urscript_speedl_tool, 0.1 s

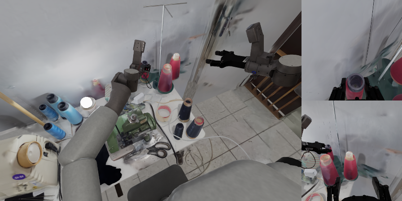R 275 451 503, -65 38 66, 71 1 70, 67. L -35 602 608, 22 50 84, 97 0 -25, 37. Camera 815, 0 85 53, 100 0 0

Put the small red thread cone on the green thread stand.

speedl(in_tool([0.000, 0.000, 0.000, 0.00, 0.00, 0.00]), a=5) # right
rq_move(7) # right
speedl(in_tool([-0.022, 0.001, 0.011, 0.00, 0.00, 0.00]), a=5) # left
rq_move(181) # left
